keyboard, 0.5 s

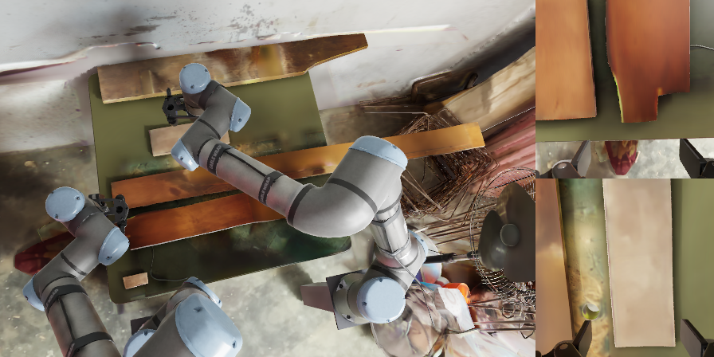R -96 1143 488, 0 100 0, -17 0 99, 88. L -360 1151 172, -1 100 0, 18 0 -98, 88. Camera 1239, 10 96 27, 99 -10 0

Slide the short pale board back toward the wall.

R> d101 f57 w39 L> f1 x1
